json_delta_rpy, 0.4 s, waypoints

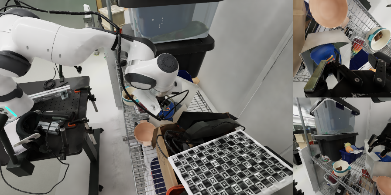R 730 -128 177, -2 39 -92, -61 73 31, 78. Camera 613 -675 776, 9 69 -72, 99 -13 0

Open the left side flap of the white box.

{"arm": {"position": {"x": -6.5, "y": -1.5, "z": -26.3}, "rotation": {"roll": -0.1, "pitch": -0.2, "yaw": 1.9}}}
